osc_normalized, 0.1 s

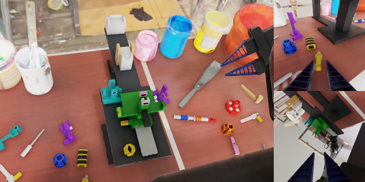R 356 -204 343, 7 80 -60, -75 -36 -55, 25. L 232 186 15, 84 -47 -26, -49 -87 1, 32. Camera 38 198 856, 49 -26 -83, -28 -95 14

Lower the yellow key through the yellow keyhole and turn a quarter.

[0.000, 0.000, 0.000, 0.000, 0.000, 0.000, 0.51, 0.003, 0.003, 0.000, 0.000, 0.000, 0.000, 0.38]
